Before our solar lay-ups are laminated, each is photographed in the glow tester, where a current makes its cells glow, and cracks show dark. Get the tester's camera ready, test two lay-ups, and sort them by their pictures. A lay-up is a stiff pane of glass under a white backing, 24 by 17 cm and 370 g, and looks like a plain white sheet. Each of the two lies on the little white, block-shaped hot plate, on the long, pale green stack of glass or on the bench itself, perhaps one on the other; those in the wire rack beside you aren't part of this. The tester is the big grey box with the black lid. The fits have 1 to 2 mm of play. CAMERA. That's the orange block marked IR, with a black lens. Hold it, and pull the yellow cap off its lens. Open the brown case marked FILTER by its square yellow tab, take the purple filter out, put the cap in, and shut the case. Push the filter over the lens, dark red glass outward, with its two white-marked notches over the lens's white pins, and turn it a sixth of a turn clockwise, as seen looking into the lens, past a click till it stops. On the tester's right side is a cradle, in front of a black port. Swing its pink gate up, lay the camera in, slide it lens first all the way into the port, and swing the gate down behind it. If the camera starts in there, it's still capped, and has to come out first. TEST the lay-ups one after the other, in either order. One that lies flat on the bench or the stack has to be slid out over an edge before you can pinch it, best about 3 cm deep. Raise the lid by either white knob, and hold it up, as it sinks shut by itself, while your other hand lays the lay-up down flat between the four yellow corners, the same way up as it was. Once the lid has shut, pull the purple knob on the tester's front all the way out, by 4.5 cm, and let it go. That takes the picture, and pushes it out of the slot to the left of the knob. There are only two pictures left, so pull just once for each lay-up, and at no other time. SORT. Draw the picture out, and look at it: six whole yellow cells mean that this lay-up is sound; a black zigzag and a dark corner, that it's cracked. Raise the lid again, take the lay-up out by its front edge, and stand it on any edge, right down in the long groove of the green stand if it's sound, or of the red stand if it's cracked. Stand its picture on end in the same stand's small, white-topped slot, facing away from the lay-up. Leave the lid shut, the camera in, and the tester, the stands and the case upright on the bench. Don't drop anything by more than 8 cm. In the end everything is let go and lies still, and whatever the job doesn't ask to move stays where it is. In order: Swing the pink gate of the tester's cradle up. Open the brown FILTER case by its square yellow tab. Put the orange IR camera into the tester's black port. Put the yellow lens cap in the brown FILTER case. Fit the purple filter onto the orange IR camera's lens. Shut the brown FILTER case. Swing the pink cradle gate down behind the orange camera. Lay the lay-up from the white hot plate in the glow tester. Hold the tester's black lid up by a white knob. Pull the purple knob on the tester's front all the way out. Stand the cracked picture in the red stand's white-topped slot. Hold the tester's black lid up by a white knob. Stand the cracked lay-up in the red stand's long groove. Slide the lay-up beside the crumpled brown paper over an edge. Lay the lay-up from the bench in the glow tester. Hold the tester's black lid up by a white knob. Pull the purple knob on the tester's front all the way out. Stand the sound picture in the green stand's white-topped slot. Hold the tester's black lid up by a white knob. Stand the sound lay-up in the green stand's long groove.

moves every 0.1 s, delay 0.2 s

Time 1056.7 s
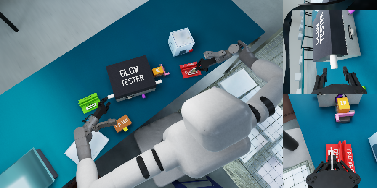C573 R593793377426564482476500597004e665708326 L453784323541537583517587453043e453713208

R500502500 L497499500
Re499496504 L498499500
Re500495504
hold
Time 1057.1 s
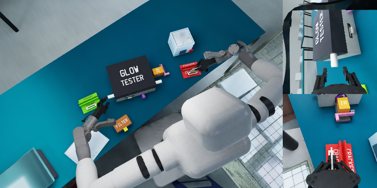C573 R592793377425564482476500597004e665708326 L452784323541538583516587453043e453713208

hold
hold
hold
hold
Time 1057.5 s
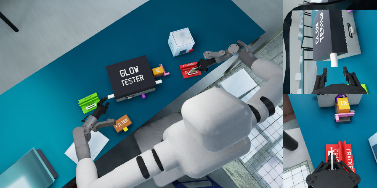C573 R592793377426564482476500597004e665707327 L452784323541538583516587453043e453713208

hold
hold
hold
hold
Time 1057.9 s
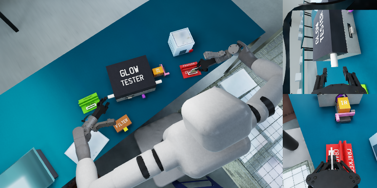C573 R592793377426564482476500597004e665707327 L452784323542538583516587453043e453713208

R499501500
R498502499
R497505499
R498508498
R498506499
R499504499
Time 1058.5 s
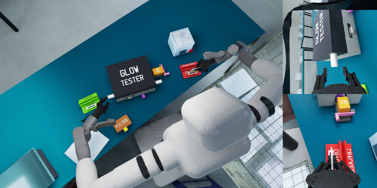C573 R592795377426564482476500597004e664708327 L452784323542538583515587453043e453713208

R499503499
R499503499
R499503499
R499503499
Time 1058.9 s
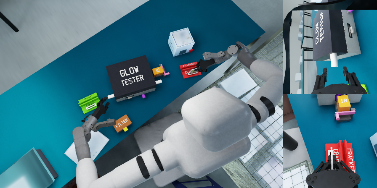C573 R592796377426564482476500597004e664709328 L452784323542538583515587453043e453713208

R499504499
R499505499
R498507499
R500500500
